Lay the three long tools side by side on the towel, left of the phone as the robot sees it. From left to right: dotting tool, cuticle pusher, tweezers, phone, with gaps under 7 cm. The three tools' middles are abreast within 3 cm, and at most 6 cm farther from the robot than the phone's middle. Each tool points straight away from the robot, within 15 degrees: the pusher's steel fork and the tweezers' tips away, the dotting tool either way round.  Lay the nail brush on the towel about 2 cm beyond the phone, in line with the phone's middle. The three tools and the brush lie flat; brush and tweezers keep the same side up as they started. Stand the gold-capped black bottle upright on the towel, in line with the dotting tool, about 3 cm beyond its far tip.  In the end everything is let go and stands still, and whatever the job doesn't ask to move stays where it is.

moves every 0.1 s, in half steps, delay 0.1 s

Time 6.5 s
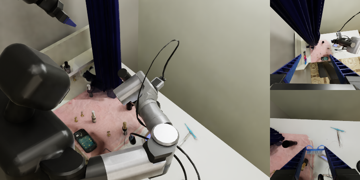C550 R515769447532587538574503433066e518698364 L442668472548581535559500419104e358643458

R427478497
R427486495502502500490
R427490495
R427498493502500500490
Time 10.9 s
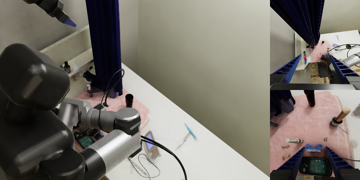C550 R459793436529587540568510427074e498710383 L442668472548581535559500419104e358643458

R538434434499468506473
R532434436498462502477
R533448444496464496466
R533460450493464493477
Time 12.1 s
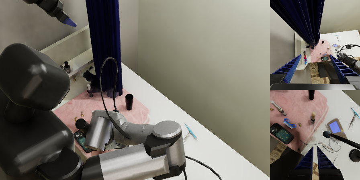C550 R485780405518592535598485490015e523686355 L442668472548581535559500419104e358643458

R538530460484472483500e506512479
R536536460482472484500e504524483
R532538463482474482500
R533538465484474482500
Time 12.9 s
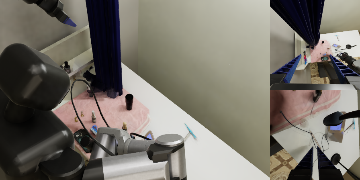C550 R498791394530590532585460534015e524694348 L442668472548581535559500419104e358643458

R515512472504470483500
R514508475505470485500e505530433
R508506481501482492500e504532435
R504504481503486494500
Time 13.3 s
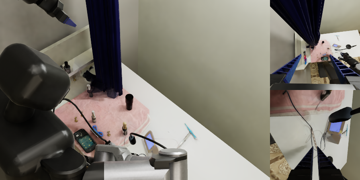C550 R501793390532586541573451548015e525698340 L442668472548581535559500419104e358643458

R505498493507480493500
R504504481503482494500
R503502488504488496500e496516444
R501502488504488498500e493516430
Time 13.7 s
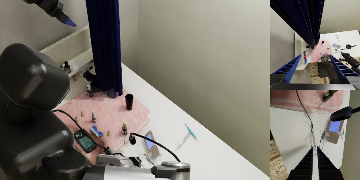C550 R502792389531582548564445553015e525699332 L442668472548581535559500419104e358643458

R505500491508484497500
R505500489508480495500
R505504487504486496500
R503504492e493508469
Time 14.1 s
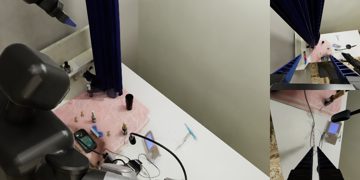C550 R503792388527578556556440557015e524699320 L442668472548581535559500419104e358643458

R502502496e494512479
hold
hold
hold
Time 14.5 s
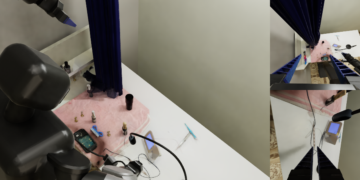C550 R503792388526578557555440558015e523700317 L442668472548581535559500419104e358643458

hold
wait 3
R495512515491506495500
R490522525485510493500
R489516535489508493500
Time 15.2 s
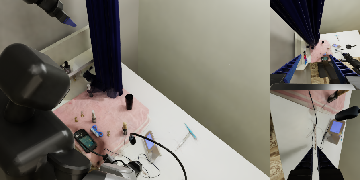C550 R502795389530581550556442559015e523704322 L442668472548581535559500419104e358643458

R502516524495504494500e489542515
R506516518e489532487
R507518507
R505510508
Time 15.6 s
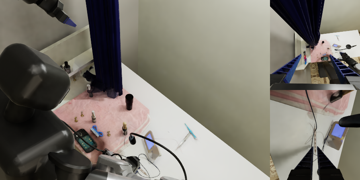C550 R503798393533581548556442559015e522711327 L442668472548581535559500419104e358643458

R503508506
R503508506
R503508506e493514493
R500504504e493514489
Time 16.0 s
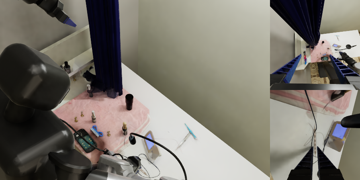C550 R503800394533581548556442559015e521712327 L442668472548581535559500419104e358643458

R500504502500502500495
R500504502498500500495
R502506504
R504508504
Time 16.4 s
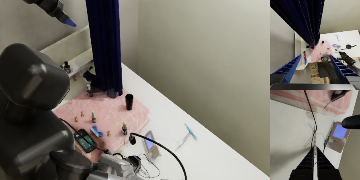C550 R504800395533581548556442559010e521714326 L442668472548581535559500419104e358643458

R502508502500500500490
R500506498500500500490
R498504496498500500493
R497504494498500502493
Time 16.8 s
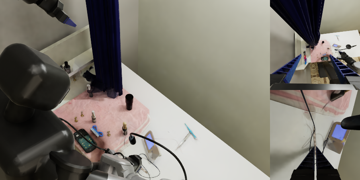C550 R504800396533581549556442559007e521714326 L442668472548581535559500419104e358643458

R497504494498500502493
R497504494
R495504494
R495504494
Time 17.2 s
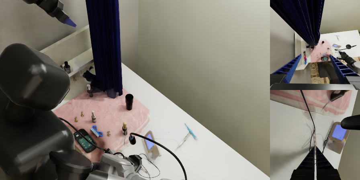C550 R504800396533581549556442559007e521714327 L442668472548581535559500419104e358643458

R497504494
R498504496
R498504496
R498504496
R498504496
R498504496
R498504496
R498504496
R498504496
R498504496
R498498498500508500494
R498494500502516500494
R498490498504522502494
R498486500504524502494
R496484498500526504494
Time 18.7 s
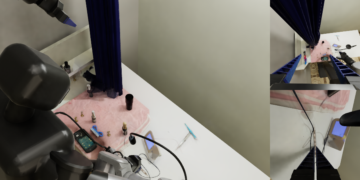C550 R504799394539581544564442550007e520717329 L442668472548581535559500419104e358643458

R496484496499526508494
R496478496497528512494
R495474492495528515494
R495468494498526516494
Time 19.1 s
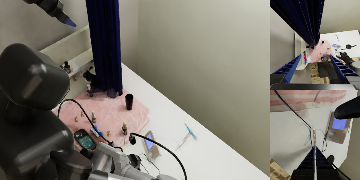C550 R503797391539586532578450539007e519718331 L442668472548581535559500419104e358643458

R497466492496526519494
R499464492496526521494
R499464494498524522494e520452496
R499464492500524522494e519446490
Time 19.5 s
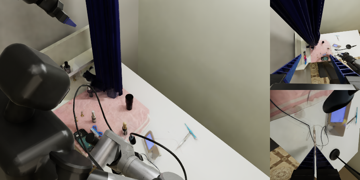C550 R501791387529594520591466526007e521713331 L442668472548581535559500419104e358643458

R501462494500524520494
R502476500501514512494
R505490508504506502494
R502498504
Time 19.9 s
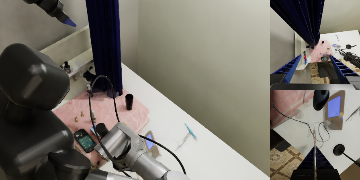C550 R501787386522596517595475516007e524707329 L442668472548581535559500419104e358643458

R502498504
R502498504
R502498504
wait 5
R481482512
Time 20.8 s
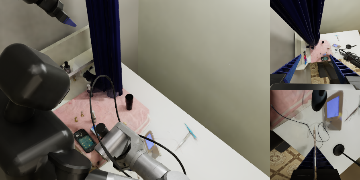C550 R501787386522596518595475516007e523707331 L442668472548581535559500419104e358643458

R462464526
R451458537500500502494
R452460539500502504494e498478579
R452468543501506508494e498466579
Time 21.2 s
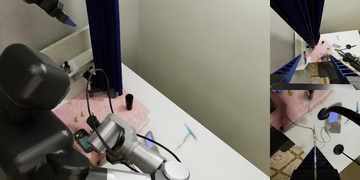C550 R492779392521596517596477514007e523707341 L442668472548581535559500419104e358643458

R454474545499508508494
R452482545499512512494
R453484549499516514494e488478558
R453492549500518516494e487472552
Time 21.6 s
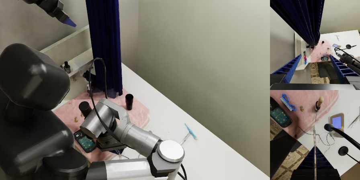C550 R481775401513598515599486505007e520704355 L442668472548581535559500419104e358643458

R455496551502518516494
R453500549500518518494
R449498551502518520494
R451498551504518518494e483498532
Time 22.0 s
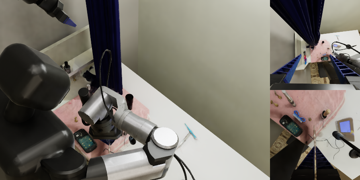C550 R471774412503599515600498493007e517702364 L442668472548581535559500419104e358643458

R451498549502518518494e483498532
R453500549502518518494
R451500551504518518494
R449500549504518518494
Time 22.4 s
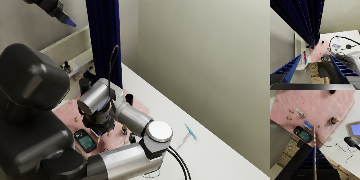C550 R461774422492598517597511480007e513704370 L442668472548581535559500419104e358643458

R449500549506518518494
R451502549506518518494
R451504549506516516494
R451506549506518516494
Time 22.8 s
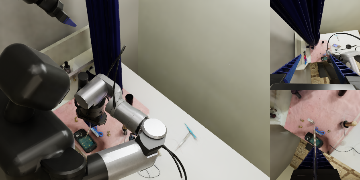C550 R450774432483596523592523469007e509708374 L442668472548581535559500419104e358643458

R449508549506518518494
R451512549508518517494
R453514549508518517494
R452520547508518515494
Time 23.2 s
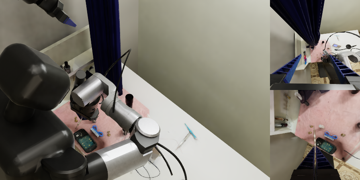C550 R440776442475592531584536459007e503713377 L442668472548581535559500419104e358643458

R452524545508518515494
R454530541508516515494
R456536541508518515494
R458540538508518515494
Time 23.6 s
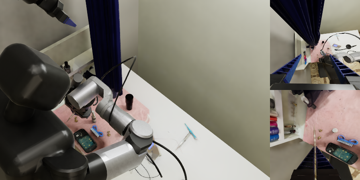C550 R431780451471587539575546453007e498719379 L442668472548581535559500419104e358643458

R459542536509516513494e476526502
R478528520505510508494e490506503
R483528514505508506494
R482530520507512509494
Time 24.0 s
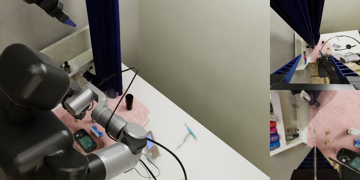C550 R425786459468582548565556448007e493724379 L442668472548581535559500419104e358643458

R477536514505510510494
R487524509503506506494
R494522503502504502494
R498524500502504502494e502498500
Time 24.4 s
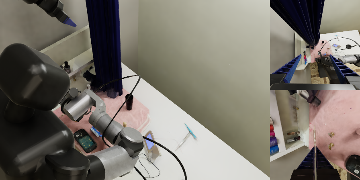C550 R422792461468579553560560447007e491728378 L442668472548581535559500419104e358643458

R498524498e504496502
R504518500500502500494
R502514500
R498512498
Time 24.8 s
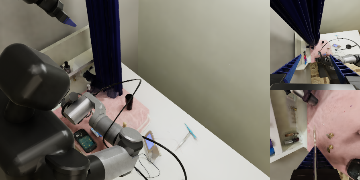C550 R421795461468578554558561446007e491728378 L442668472548581535559500419104e358643458

R500512500
R500512500
R500512498e504492504
R500512498e505490506
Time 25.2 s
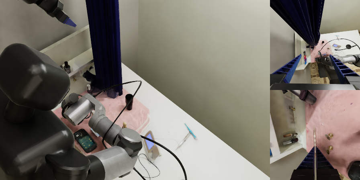C550 R421797461467578554558561446007e490729378 L442668472548581535559500419104e358643458

R502508500502500500514
R504506500500500500510
R502504498500500500508
hold
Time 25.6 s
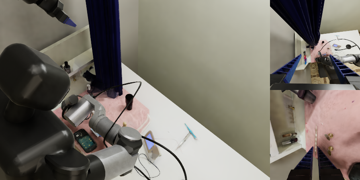C550 R421798462468578554558562446016e491728378 L442668472548581535559500419104e358643458

hold
hold
hold
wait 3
R507480491
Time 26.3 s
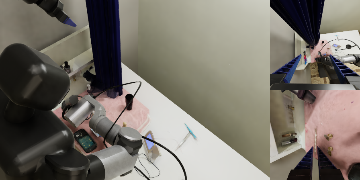C550 R421798461468578554558562446016e492728377 L442668472548581535559500419104e358643458

R513460485500502500500
R539438486498514500500
R561426484498524500500
R577422488498530498500
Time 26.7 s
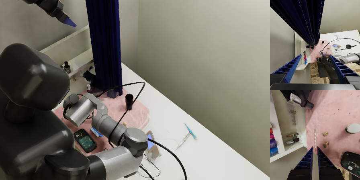C550 R429788458473579555552560440016e497725375 L442668472548581535559500419104e358643458

R577426488496532500500
R570438493498530500500
R560450496498526500500
R556460496498524500500
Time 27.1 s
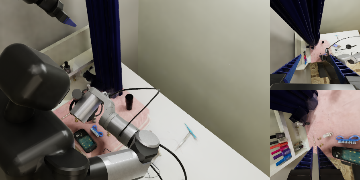C550 R444776455485580558538558428016e505721370 L442668472548581535559500419104e358643458

R562464496498524500500
R564468494498524500500
R566470493498526500500
R566474493498526500500
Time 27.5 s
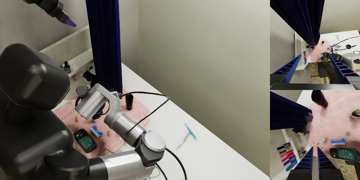C550 R457770454495582558524557421016e509717367 L442668472548581535559500419104e358643458

R568478493498526500500
R568482493496524500500
R570484493496524502500
R572488493498526502500
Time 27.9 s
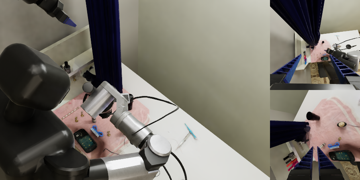C550 R470766452505583556510555417016e513715363 L442668472548581535559500419104e358643458

R574492493498526502500
R571494491496526502500
R574496493496526502500
R572498493498526502500
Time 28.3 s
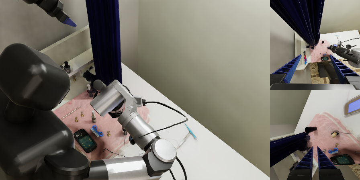C550 R485765450513584552494553416016e516713359 L442668472548581535559500419104e358643458

R571500491498526502500
R571502491498526502500
R573502491496526502500
R573504491496526502500
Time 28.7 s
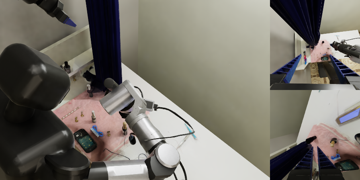C550 R499766449520585548478552417016e517712356 L442668472548581535559500419104e358643458

R573504491498526502500
R573508491498526502500
R573510491498526502500
R571512491498526502500
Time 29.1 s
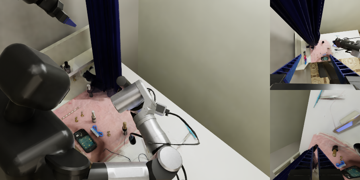C550 R513767447527586542463550422016e519712353 L442668472548581535559500419104e358643458

R571514491498526504500
R571516491500526504500
R571518491500526504500
R567524491498526502500
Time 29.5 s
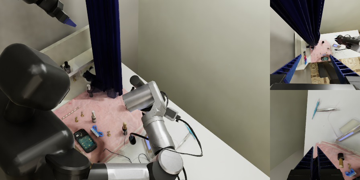C550 R527771445532587537449548429016e519712352 L442668472548581535559500419104e358643458

R567526491498526502500
R564530494500526504500
R564532494500526504500
R560536494500526504500
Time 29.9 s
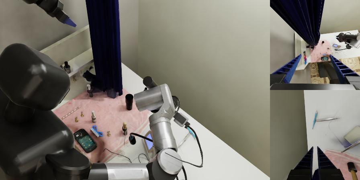C550 R539776443536588531438547438016e518713353 L442668472548581535559500419104e358643458

R560538496500526504500
R536524496498516502500
R528522499500516502500
R528526503500518502500
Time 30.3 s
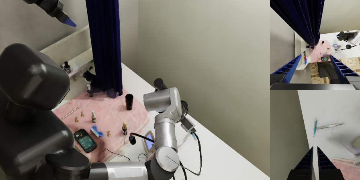C550 R549782443538589525428546448016e516715357 L442668472548581535559500419104e358643458

R532530501500516502500
R520516502500510502500
R514516501500508502500
R511516505500508502500
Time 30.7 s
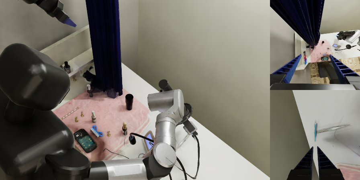C550 R553787443539590522423544455016e514716360 L442668472548581535559500419104e358643458

R510516503500508500500
R510512503500508500500
R508512501500506502500
R508508503
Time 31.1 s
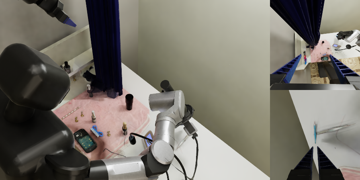C550 R555790443539590520420544458016e512717362 L442668472548581535559500419104e358643458

R506508503500504500500
R504506504
R504508502500504500500
R506506501
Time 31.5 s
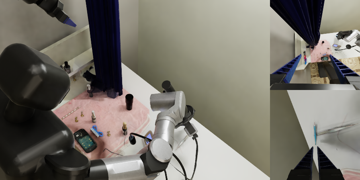C550 R556792443539590519419544460016e512717364 L442668472548581535559500419104e358643458

R502502502
hold
hold
hold
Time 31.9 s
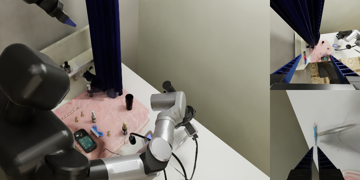C550 R556793444539590519419544461016e511717365 L442668472548581535559500419104e358643458

R504514502500502500500
R508524501
R510526499500504500500
R510522501
R508518503
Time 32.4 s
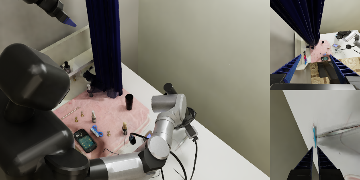C550 R558797444540590519418544463016e509718367 L442668472548581535559500419104e358643458

R508514501
R504508500
R502506500
R502508502
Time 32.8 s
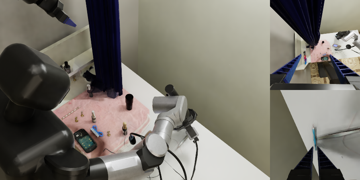C550 R559799444540590518418544463016e508718369 L442668472548581535559500419104e358643458

R502508502
R502506502500498500495
R502504502500498500495
R502504502
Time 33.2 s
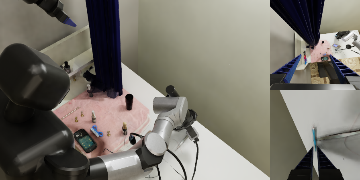C550 R560800444540590519418544463012e507718370 L442668472548581535559500419104e358643458

R502506502
R500504500498500500488
R498504498498500500488
R498502498500500500495
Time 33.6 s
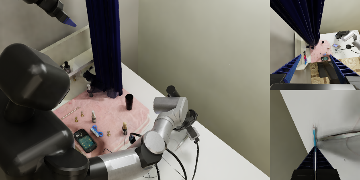C550 R560801445540590518418544463005e506718371 L442668472548581535559500419104e358643458

R500502498500500500495
R502502498500500500495
hold
hold
